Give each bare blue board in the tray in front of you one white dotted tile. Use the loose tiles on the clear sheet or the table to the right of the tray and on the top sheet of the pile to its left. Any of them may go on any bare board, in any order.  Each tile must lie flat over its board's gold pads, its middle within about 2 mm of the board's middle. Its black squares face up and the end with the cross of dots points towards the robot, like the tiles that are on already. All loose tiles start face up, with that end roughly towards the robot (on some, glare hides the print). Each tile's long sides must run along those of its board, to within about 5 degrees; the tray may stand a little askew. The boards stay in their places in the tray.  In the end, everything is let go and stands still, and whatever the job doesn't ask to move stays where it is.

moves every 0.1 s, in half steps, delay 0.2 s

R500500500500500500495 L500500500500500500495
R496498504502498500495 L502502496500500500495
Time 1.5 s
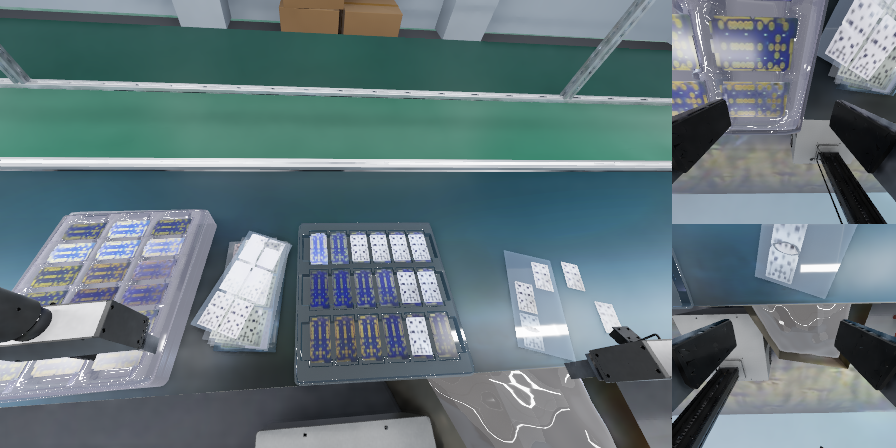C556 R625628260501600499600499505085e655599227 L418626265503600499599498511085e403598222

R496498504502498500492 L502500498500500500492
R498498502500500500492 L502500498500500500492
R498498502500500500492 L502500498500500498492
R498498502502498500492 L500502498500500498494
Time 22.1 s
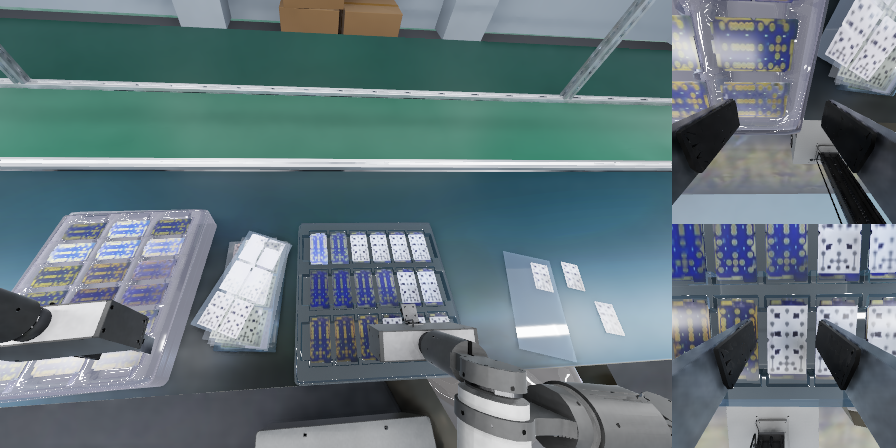C556 R540646280497594533600501505051e606594241 L417626265502600499599498512071e403598222

R504500506e504502500
R515498521500502504500e514508499
R531498540499502508500e530516494
R552500562499504510500e543522491
R575502578501508512500e551528486
R602504588503510510500e560532480
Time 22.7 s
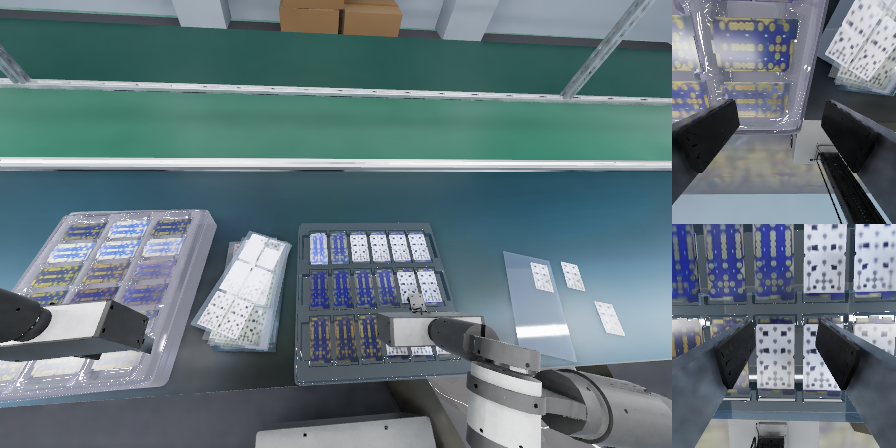C556 R546645289493594534600506504051e611596240 L417626265502600499599498512071e403598222

R632508594505512508500e566532475
R660510592508516505500e570532469
R686514584510518501500e571530465
R706514569510516497500e569528459
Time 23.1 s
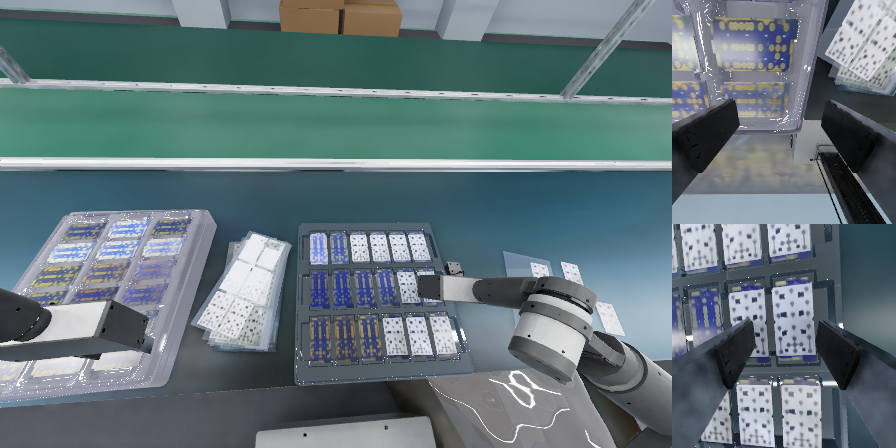C556 R574646308490592538599512497051e625602234 L417626265502600499599498512071e403598222

R715514550511516493500e565522459
R708512531509518489500e559518458
R692510514507516486500e549512463
R664506502507512486500e540510467
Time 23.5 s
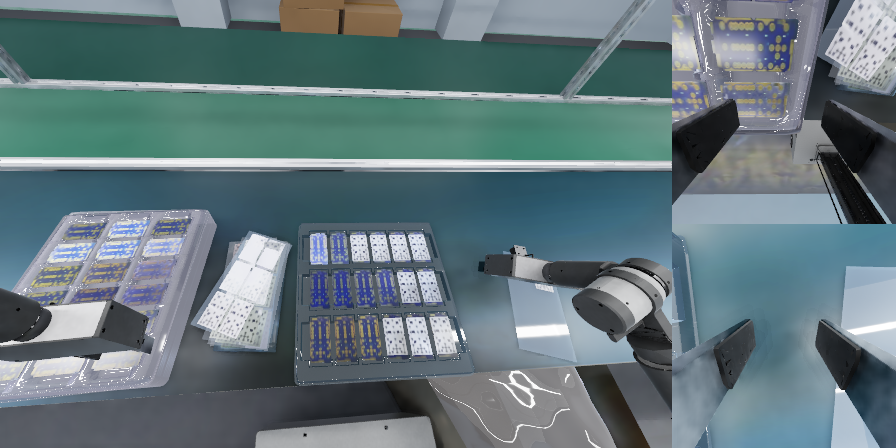C556 R623649320502588547599506485051e639608225 L417626265502600499599498512071e403598222

R625502495505510490500e530506476
R573500495500506494500e517502487
R526500498e504500496
hold
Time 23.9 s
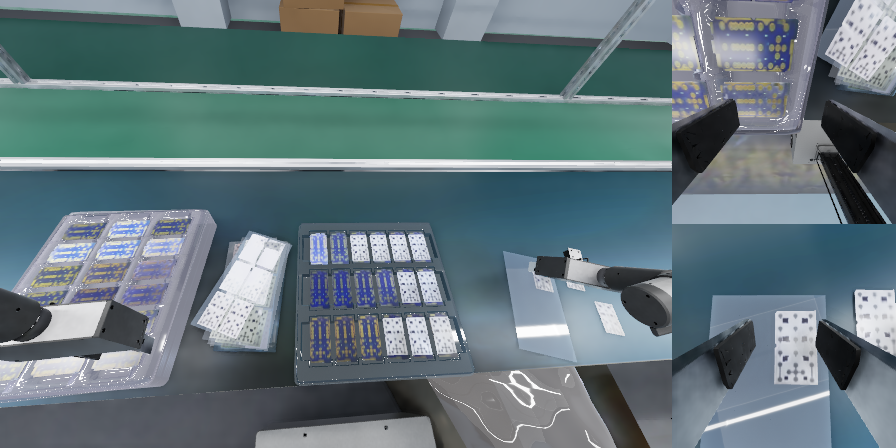C556 R646650320510587548598501479051e645609221 L417626265502600499599498512071e403598222

hold
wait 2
R498508500e496504496
R494520500e490508493
R492522499e491508491
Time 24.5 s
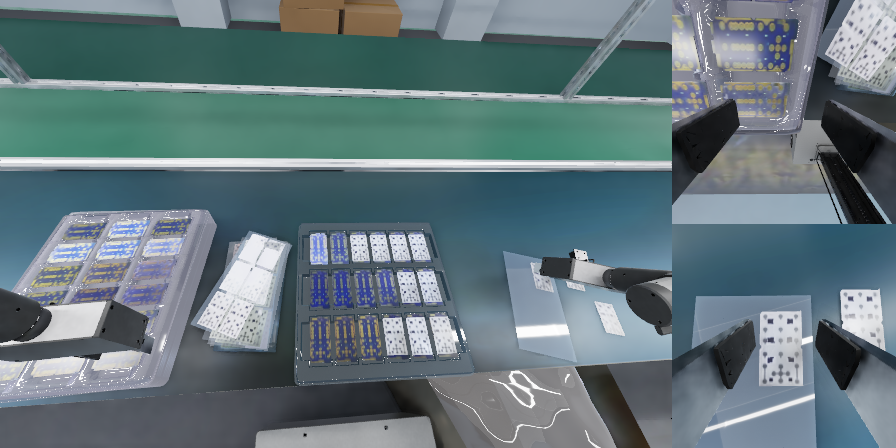C556 R646650320511587548598500479051e645609220 L417626265502600499599498512071e403598222

R494512500e494504496
hold
hold
hold
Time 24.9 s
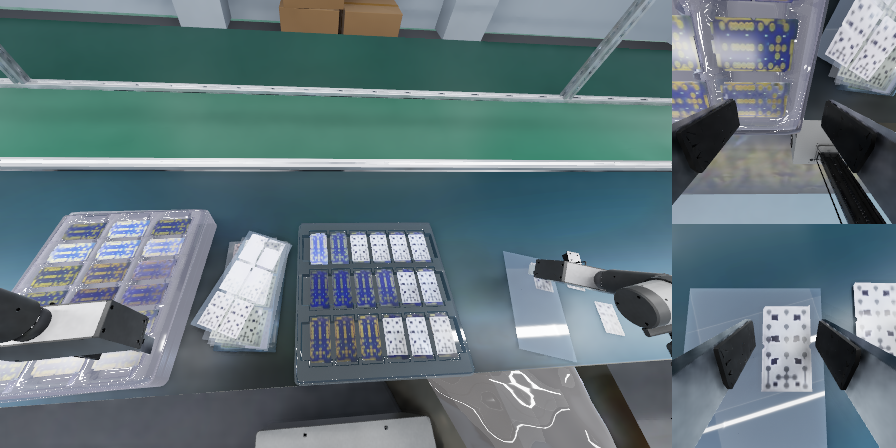C556 R645653320511587548598500479051e644610220 L417626265502600499599498512071e403598222

hold
R500502500
R500504500
R500502500500500500495
R500500500500500500495e514496499
R500502500500500500492e514496499
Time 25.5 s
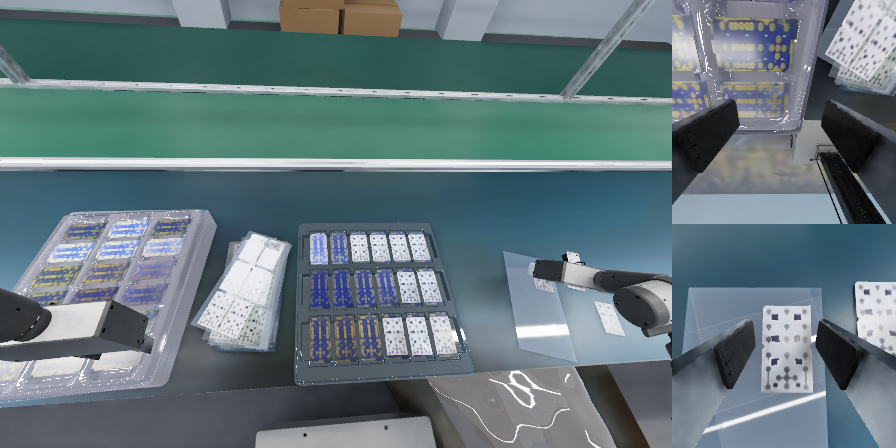C556 R645653320511587548598500479049e644610220 L417626265502600499599498512071e403598222

R502502500500500500492
R500500500500500500492
R500500498500500500492
R500500500500500500495
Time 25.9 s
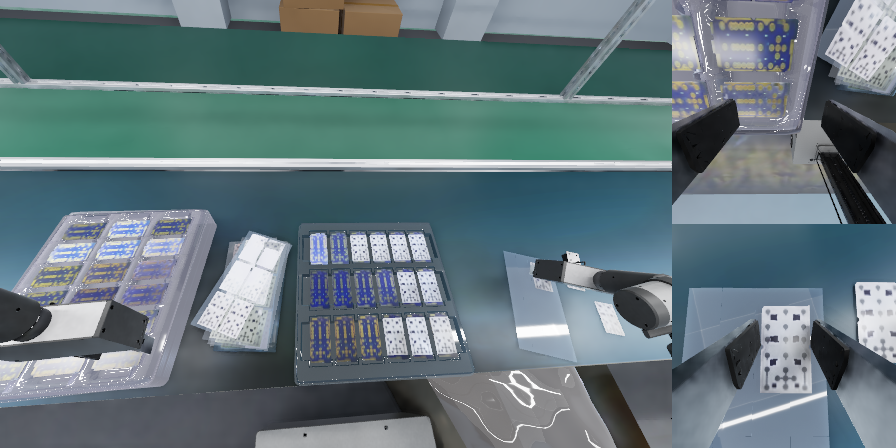C556 R645653320510587549598500479042e645610220 L417626265502600499599498512071e403598222

R500502500500500500495
R500488500500500500506
R500476500
R500472500
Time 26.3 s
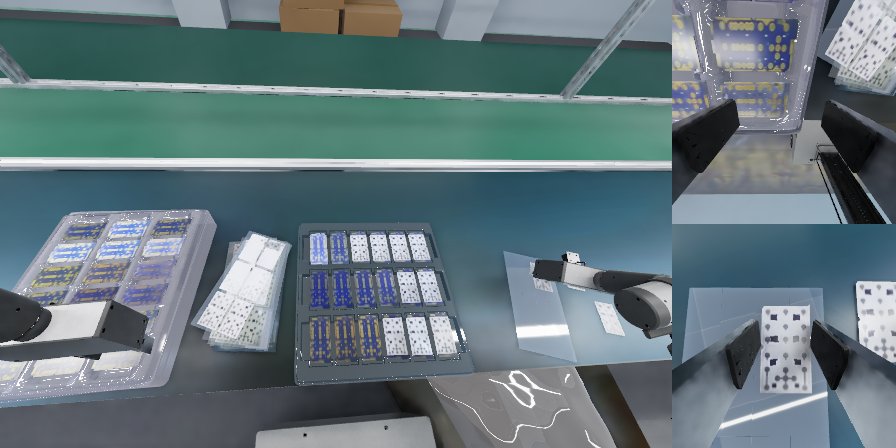C556 R645653319510587548598500479042e646609220 L417626265502600499599498512071e403598222

R500482500e524486506
R500494500e522490502
hold
hold
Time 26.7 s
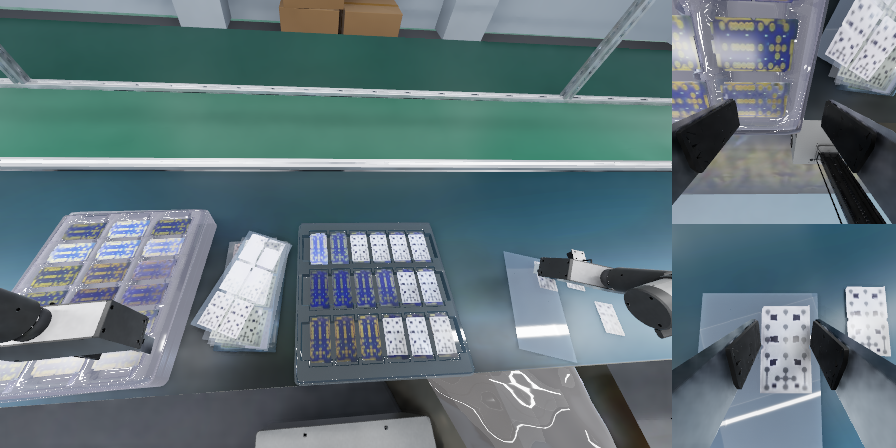C556 R645650319511587547598499479042e647608221 L417626265502600499599498512071e403598222

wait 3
R475500506500498502500e493498508
R410500518499492508500e476494524
R334496528499486516500e455486545
R280490524497482518500e438476560
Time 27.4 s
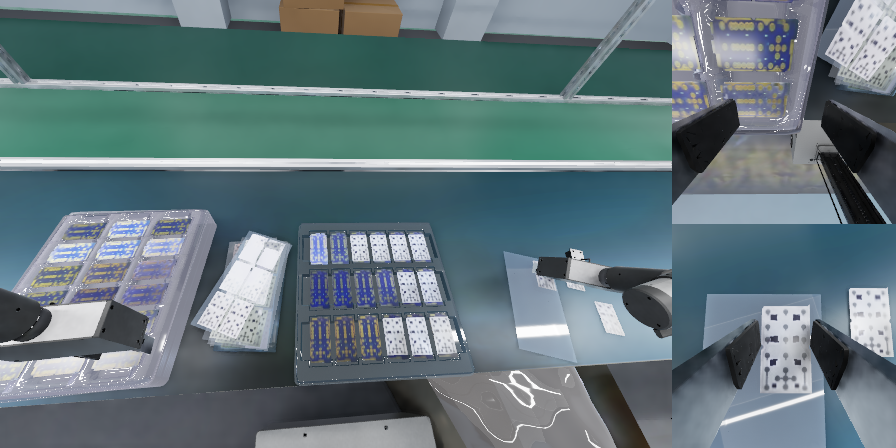C556 R637650321507588548598502481042e645606224 L417626265502600499599498512071e403598222

R259482511497480514500e425468565
R266476495497480512500e421462560
R301474484498484506500e426460553
R351480477498488502500e439464538
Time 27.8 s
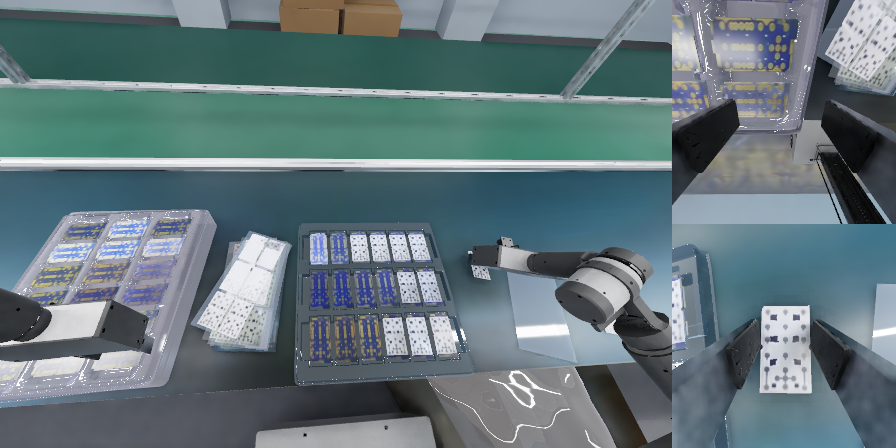C556 R588647324491589545599514493042e632601235 L417626265502600499599498512071e403598222

R411486484500492500500e462478521
R468494494e487490509
R494500500
hold
